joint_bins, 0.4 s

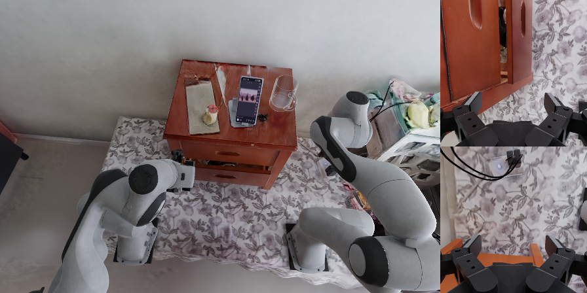R joints -1 -40 0 -153 1 113 44, 334 -403 211, 1 0 -100, -100 0 -1, 85. L joints -17 -87 -34 -158 -27 102 21, 155 167 305, 46 -10 -88, -88 7 -46, 85. Camera -192 24 1133, 48 0 -88, 4 -100 2

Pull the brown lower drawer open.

128 128 128 128 128 128 128 255 122 134 104 126 120 151 114 255
